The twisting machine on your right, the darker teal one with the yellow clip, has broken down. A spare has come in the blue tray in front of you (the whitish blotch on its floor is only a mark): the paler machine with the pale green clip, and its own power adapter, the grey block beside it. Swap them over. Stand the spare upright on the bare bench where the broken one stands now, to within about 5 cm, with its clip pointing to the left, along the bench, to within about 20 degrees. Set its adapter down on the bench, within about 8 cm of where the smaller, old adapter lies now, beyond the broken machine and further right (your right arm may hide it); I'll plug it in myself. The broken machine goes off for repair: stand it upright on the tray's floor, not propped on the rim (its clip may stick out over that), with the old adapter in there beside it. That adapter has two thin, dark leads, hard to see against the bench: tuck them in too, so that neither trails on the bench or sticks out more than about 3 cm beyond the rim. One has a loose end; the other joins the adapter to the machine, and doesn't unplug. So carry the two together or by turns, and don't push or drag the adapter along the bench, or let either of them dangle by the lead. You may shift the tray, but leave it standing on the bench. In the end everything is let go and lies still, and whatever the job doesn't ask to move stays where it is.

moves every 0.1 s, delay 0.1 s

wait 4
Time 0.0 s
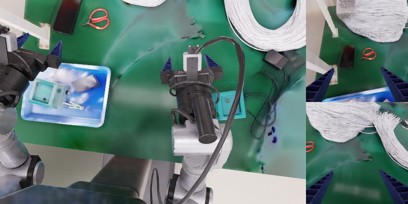C595 R514669281494562578600500508104e514660177 L406664296519557580597502476103e384660191

R496502498497500501500 L499501498499500500460
R492503497495500501500 L497503496498500500460
R480506494489500503500e513495521 L493505493496500501460e475495500
R471510490483500505500e515492532 L490508489495500502471e468492500
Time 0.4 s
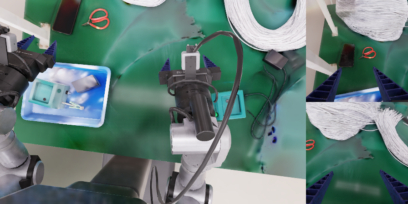C595 R511670280493567574600503507104e515659181 L405664295519559578597501476064e383660191

R464512488479499505500 L486512483493501503484
R458514485475500506500 L484515479490501502495
R454515484474500507500e566455555 L478516477488500503500
R461520480471499504500e546453554 L477518474487500504500e473490497
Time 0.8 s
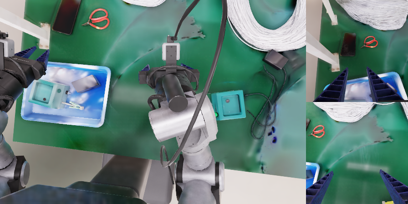C595 R492676273483588545598518503104e524651200 L398671286517571568597501475042e371657190

R461519480471499504500e509465547 L476519473487500504500e469487495
R461517482473500505500 L475520472487501504500
R459518481482502504500 L475520472486500504500
R456519480490503503500 L475520472486500504500
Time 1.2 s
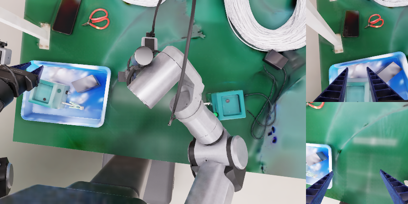C595 R475684265476596511597525494104e528641214 L389679274513584553597501474042e361652188

R453521477499503501460e488506499 L476520472487500503500e470482492
R452522477505504500460e493508494 L475520472487500503500e466478491
R453523474508502499460 L477519474487501504500
R451523472508503499475 L481516477489500503500
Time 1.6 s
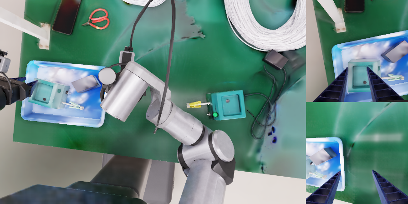C595 R458691257476596516596526489064e522643214 L380686264510592538596500473042e352647186

R457520473506503499488e483508495 L485512482491500502500e480483496
R463516477505502500500e487502501 L487511485493500502500e477479498
R477511487505500499500 L490508490495500502500
R484507490 L495505493497500501500
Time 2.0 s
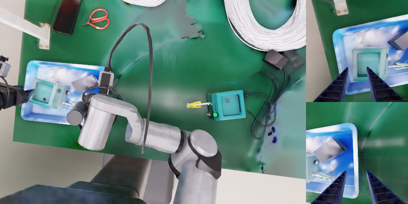C595 R440699248479594527596526487046e515647212 L374691257508596526596500473042e345641185

R493504495e500496505 L498502497e491490500
R498502498e504495506 L499501498e491490500
R502500501 L499501498
hold
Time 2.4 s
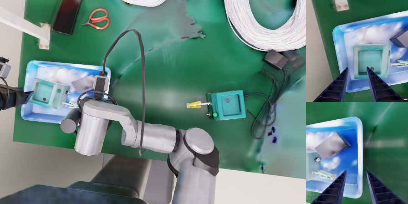C595 R438700247479594527596526487046e514647212 L374691256507596526596500473042e343638185

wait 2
R500502500501501500500 L500502500
R500505500 L500504501
R500506499 L499505501e490488502
R501506499e506492509 L499505501e488485503
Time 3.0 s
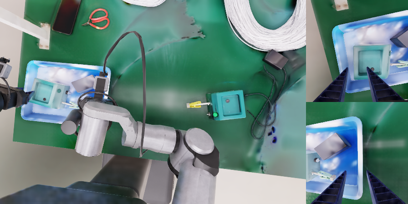C595 R438701247479594528596526486046e514647212 L374692257507596526596500473042e343638185

R500506500e507491511 L497505499
R501506502501500500500 L499505499
R501506500 L499505500
R501507499499501500500 L499505501e494492503
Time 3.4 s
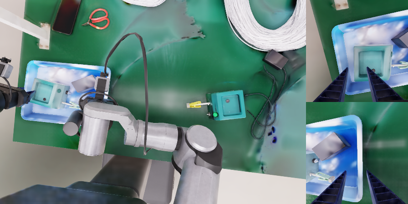C595 R438703247478593528595527486046e516645214 L373694257507596525596500473042e340634185

R500507500e501496505 L499505501e493491504
R500506499500501500500e502495505 L498505500499500500500
R502505501 L499505500
R500504500 L499503501
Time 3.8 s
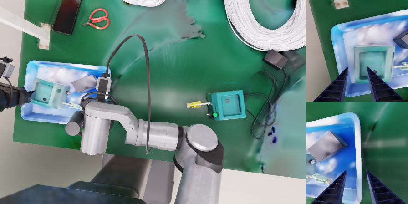C595 R438706246478593528595527485046e517644215 L373696257507597525596500473042e339632185

R500505501 L500502501
R500506500 L500503501
R500506499 L500504501
R500506499 L500504500e498497502
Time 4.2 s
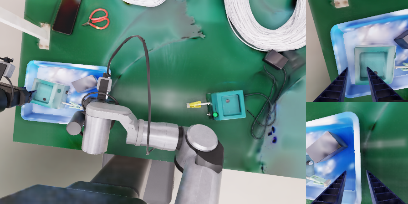C595 R438708247479593528595526485046e517644215 L373697257507597525596500473042e339632185

R500506500e500497503 L500504500e498497502
R500506500e500497504 L499504499
R501506501 L499504500
R501506500 L499504500
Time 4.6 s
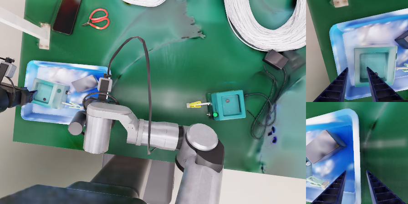C595 R438710246478593528595527485046e517644215 L373699257507597525596500473042e338632185

R501506500 L500504500
R501507500 L500504500
R500506500 L500504500
R500504500 L500503500
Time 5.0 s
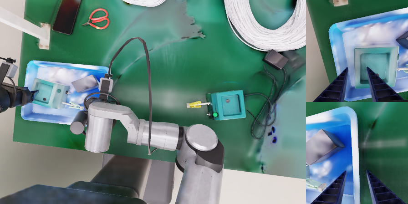C595 R439712247479593528595526485046e517644215 L373700257507597525596500473042e339632185

L500503500
Re500496505 L500504500
Re500495506 L500504500
L499504500
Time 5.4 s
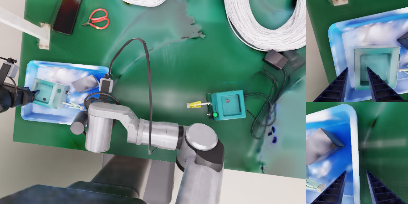C595 R438713246478593528595527485046e517644215 L373701257507597525596500473042e339633185

L499504500
L500504499
L500504499
L500504499
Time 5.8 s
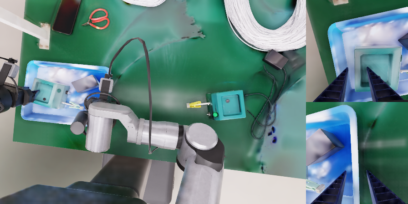C595 R438713247479593528595526485046e517643216 L373702258507596525596500473042e339633185

L500500500
hold
L500499500
hold
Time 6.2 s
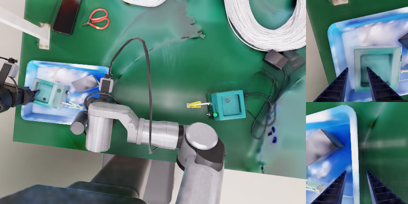C595 R438713247479593528595526485046e517643216 L373702257507597525596500473042e339633185

R500500500500500500465 L500499500501500500468
R500500500500500500465 L499498501501500500468
R500500500500500500469 L499499500500500500471
R501500500500500500485 L499499501500500500486
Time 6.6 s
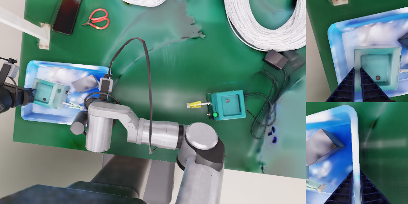C595 R438713247478593528595527485015e517643216 L373702257508596525596499473012e339633185

R502501500500500499487 L499499501500500501489
R502501500500500499487 L499499501500500501489
R501500500500500499487 L499499501500500500489
hold
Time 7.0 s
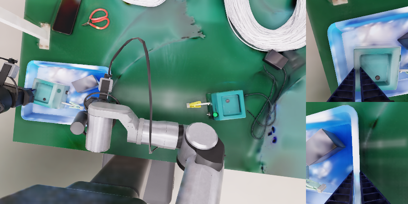C595 R438712247478593528595527485014e517643216 L373702257508597525596500473011e339633185

hold
hold
hold
L500494501
L500488501
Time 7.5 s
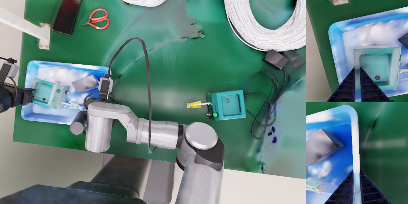C595 R438713247479594528595526485014e517643216 L373701257507597525596500473011e338632185

L501475501501503500490
L502466502501506500490
R503496501 L509466503501513500490
R505491502 L517469503501520500490
